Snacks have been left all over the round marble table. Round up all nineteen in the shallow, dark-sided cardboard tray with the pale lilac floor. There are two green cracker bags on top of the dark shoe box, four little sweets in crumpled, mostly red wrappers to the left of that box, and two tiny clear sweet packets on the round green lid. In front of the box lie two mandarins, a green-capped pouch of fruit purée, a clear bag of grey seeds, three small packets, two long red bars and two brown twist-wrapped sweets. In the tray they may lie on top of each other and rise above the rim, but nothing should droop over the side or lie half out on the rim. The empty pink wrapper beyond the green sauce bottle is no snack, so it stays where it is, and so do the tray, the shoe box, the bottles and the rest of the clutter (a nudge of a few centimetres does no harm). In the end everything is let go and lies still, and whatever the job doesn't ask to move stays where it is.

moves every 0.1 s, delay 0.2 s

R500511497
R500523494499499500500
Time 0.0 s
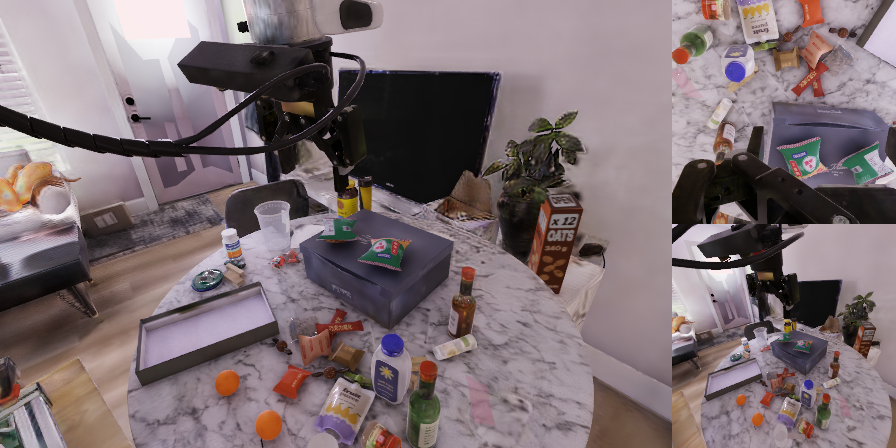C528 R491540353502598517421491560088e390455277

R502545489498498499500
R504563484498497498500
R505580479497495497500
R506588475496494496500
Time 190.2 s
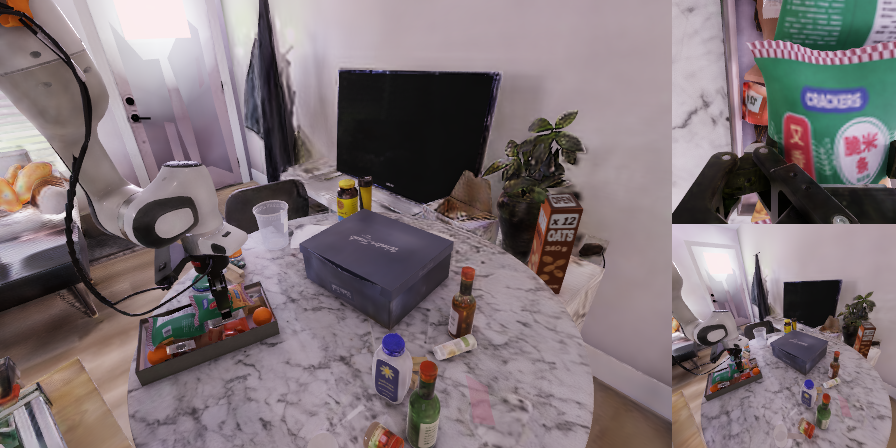C528 R427631395500600499456501590069e399471340

R511505515
R511505513
R511505512
R510505510500500500520
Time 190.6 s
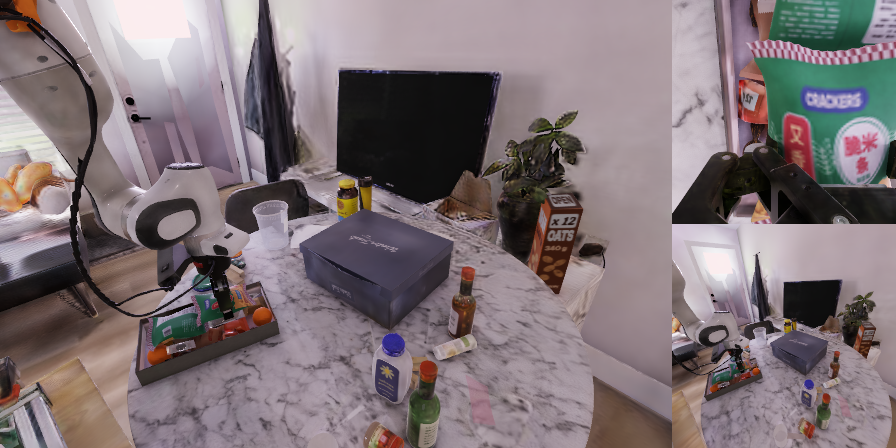C528 R428631397500600499456501590069e399472341

R507505507500500500520
R503504504500500500520
R501502501499500500513
hold
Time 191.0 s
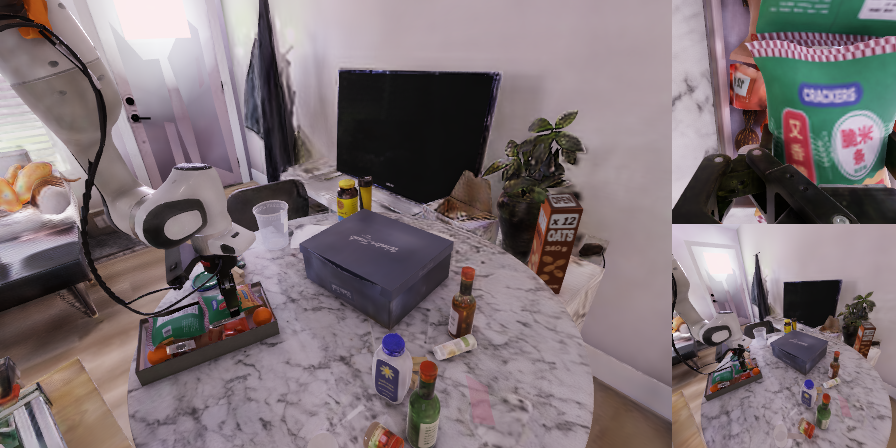C528 R431633399500600500456500590084e400474343

R498498498
R498497498
R498497498
R498497498
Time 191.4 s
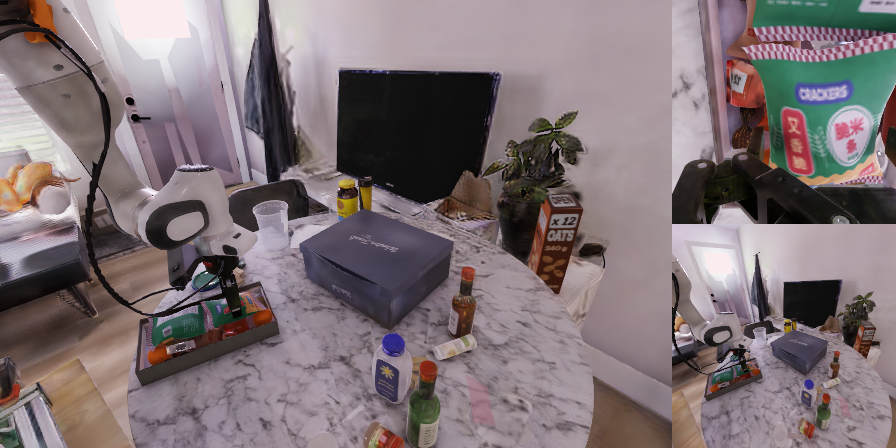C528 R431633400500600500456500590088e400475344

R498497498
R499497498
R499497499
R500497499
R500497499
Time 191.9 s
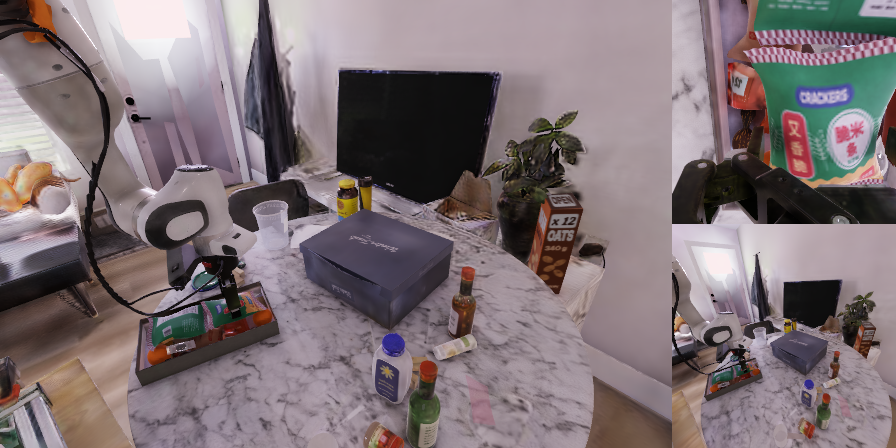C528 R430633399500600499456501590088e399475344

R500497499
R500498499
hold
hold
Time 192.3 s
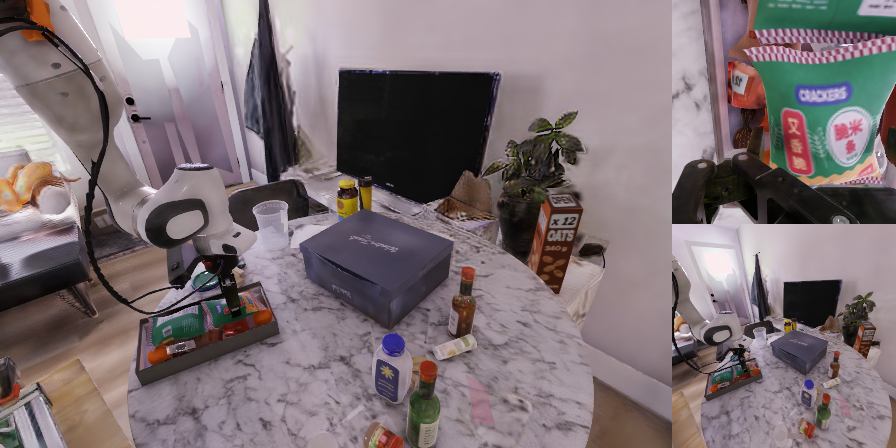C528 R431633400500600499456501590088e399474343

R499501498
R499501498
R499501498
hold
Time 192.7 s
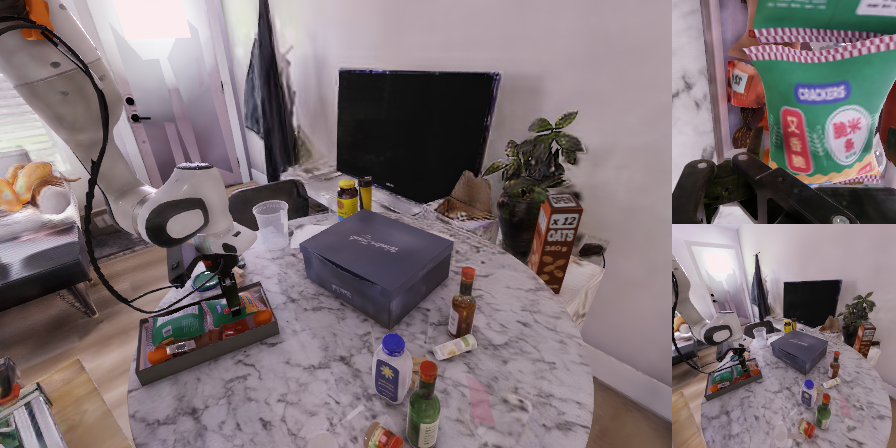C528 R431633400500600499456501590088e399474343

hold
hold
hold
hold
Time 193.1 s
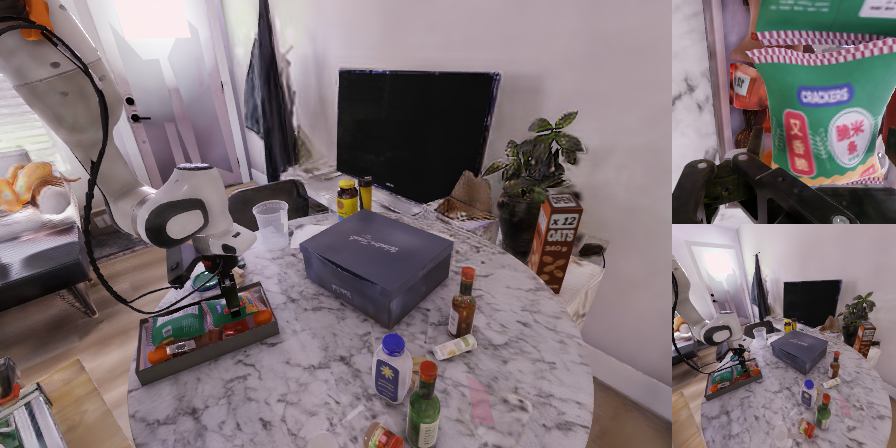C528 R430633399500600499456501590088e399474343

R500488501
R500477501
R499454499
R496435497
R486419492
R475410486
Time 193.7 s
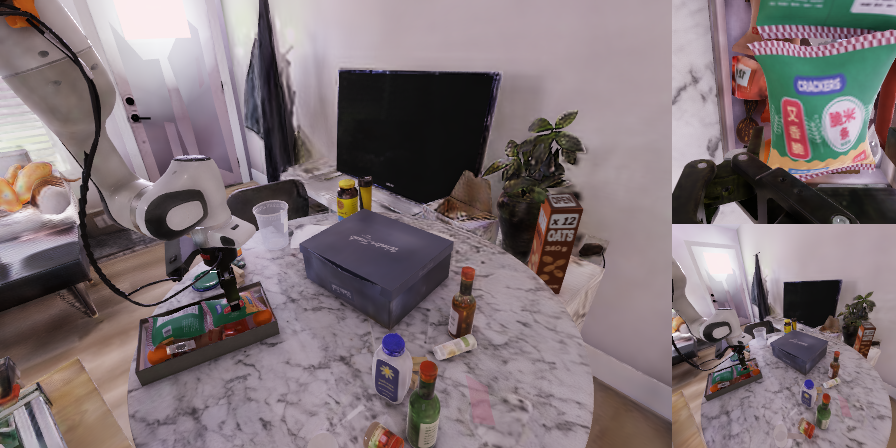C528 R431624400502600499456502590088e398469336

R460413477501501503500
R448418471502501503500
R442428467502501503500
R441435467502501503500
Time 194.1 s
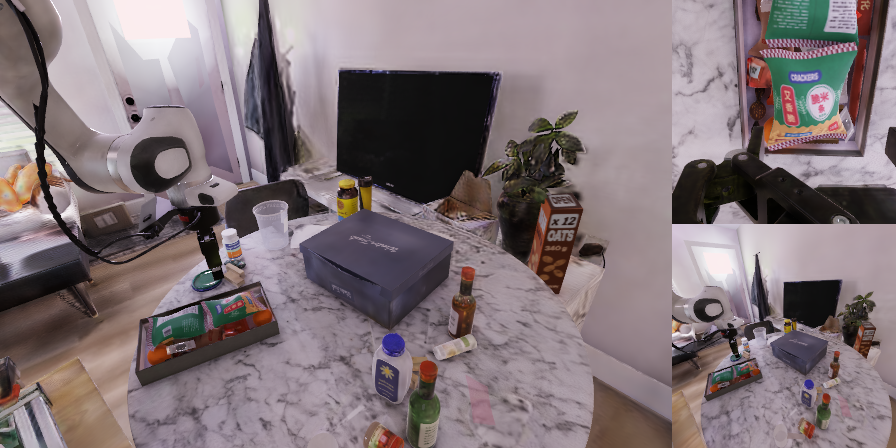C528 R423600397502600498456503590088e400458313

R451448472
R462459478
R479475487
R490487494
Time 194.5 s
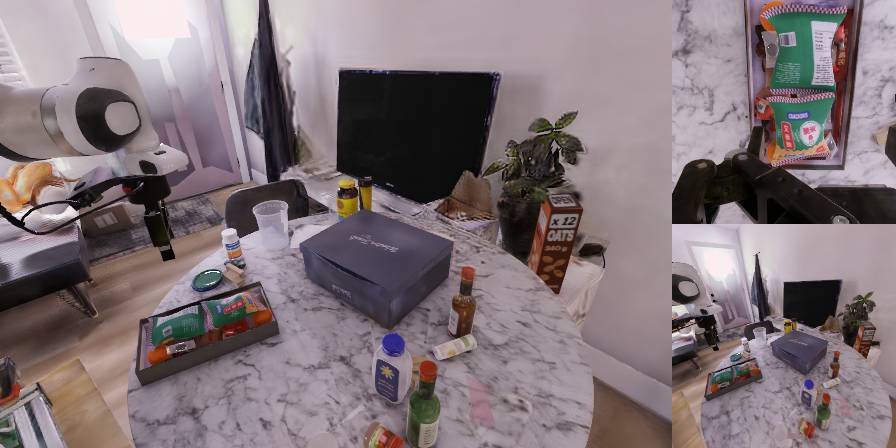C528 R407583389500600499457501590088e404454291

R497495498
R500498501
R500498502
R501498503
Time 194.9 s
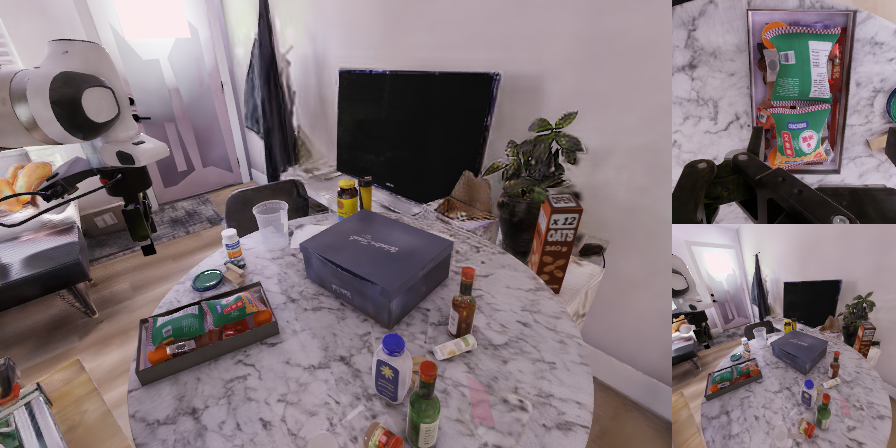C528 R405580386499600500457500590088e405455284

R501498503
R501498503
R502498503
R502498503
R502499503
R502500502
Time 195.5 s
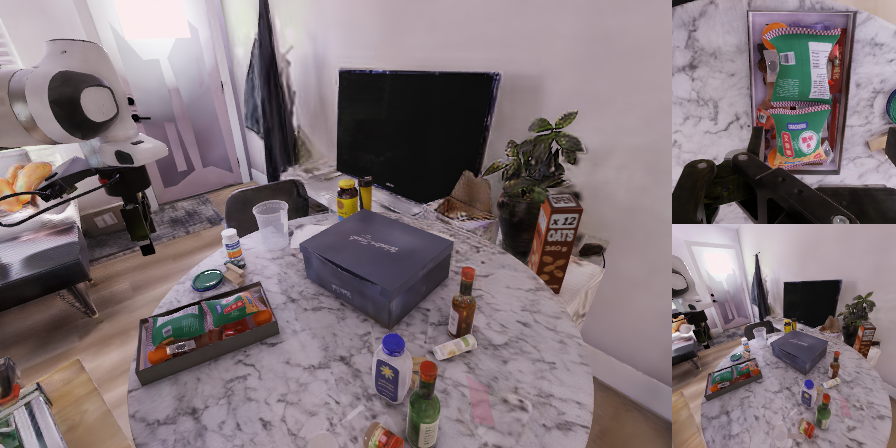C528 R404580387500600500457500590088e405455284

hold
hold
hold
hold
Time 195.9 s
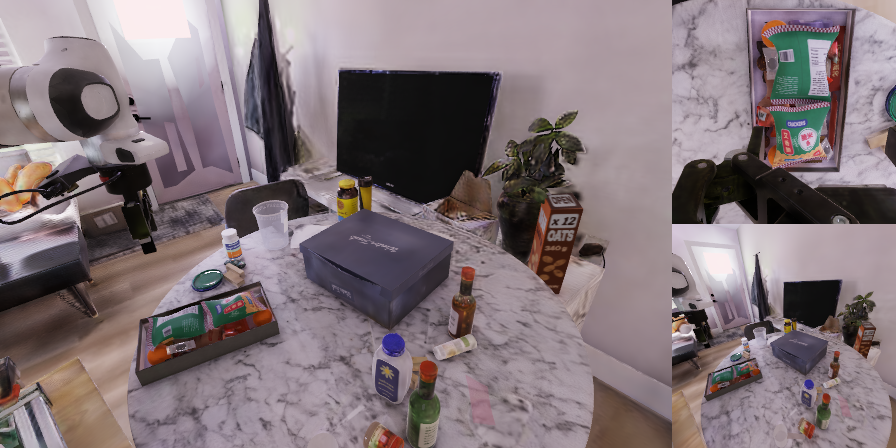C528 R405580387500600500457500590088e405455284

hold
hold
hold
hold
hold
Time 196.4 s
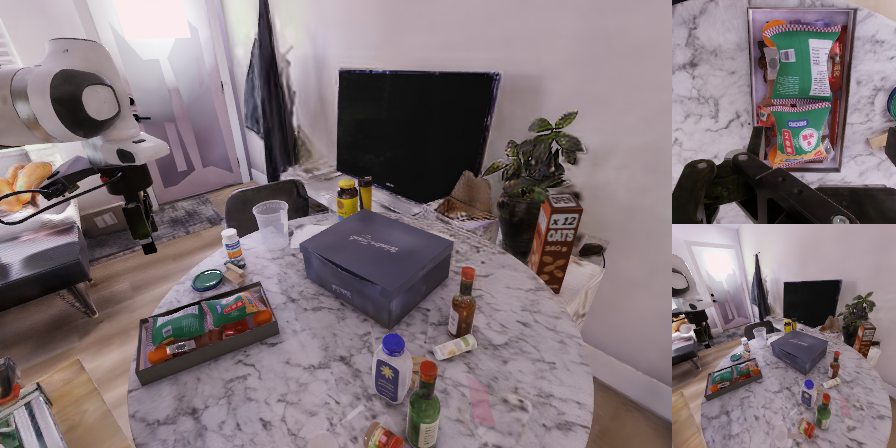C528 R405580387500600499457501590088e405454284

hold
hold
hold
hold
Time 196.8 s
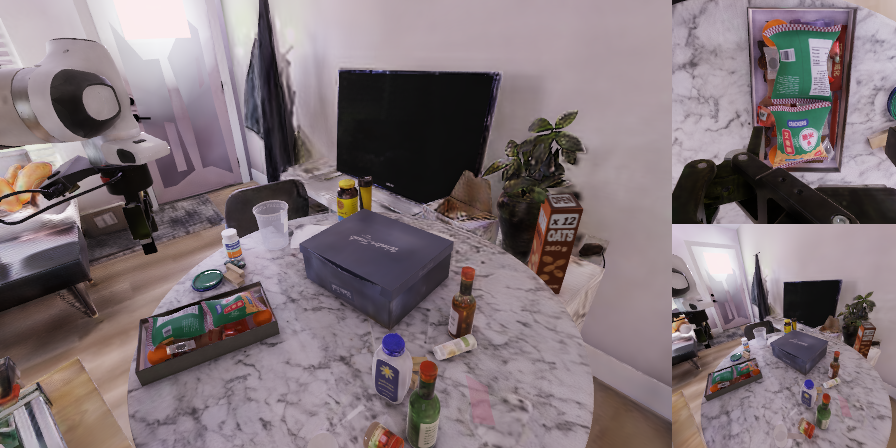C528 R405580387500600499457501590088e405454284

hold
hold
hold
hold
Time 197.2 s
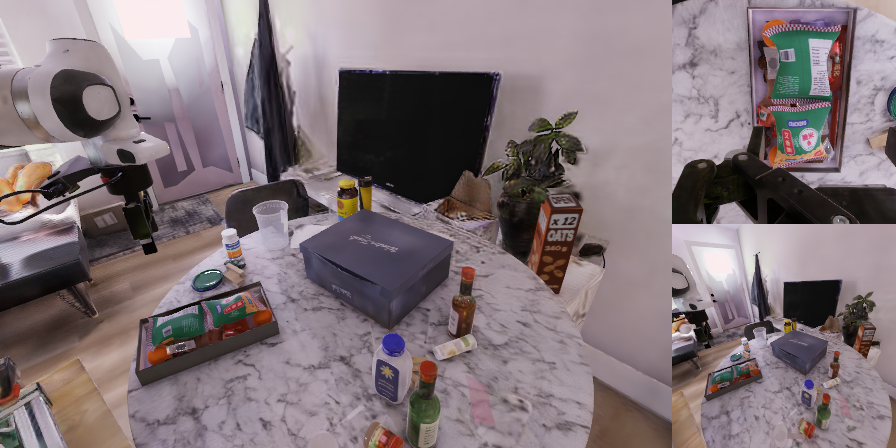C528 R405580387500600499457501590088e405454284

hold
hold
hold
hold
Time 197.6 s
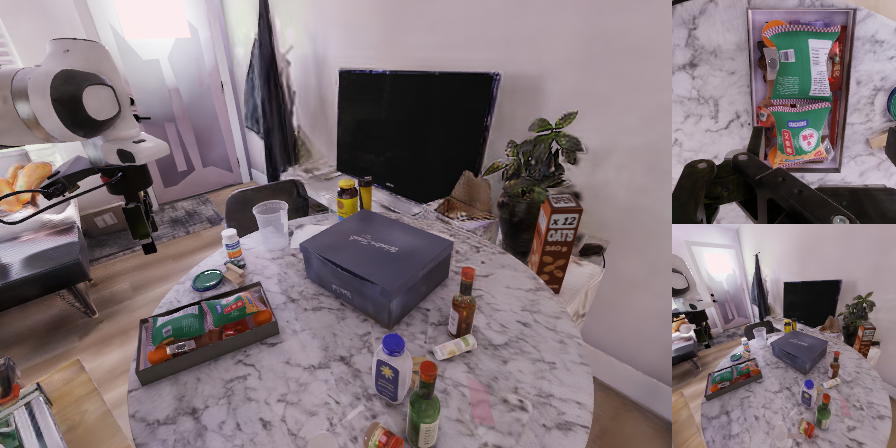C528 R405580387500600499457500590088e405454284

done
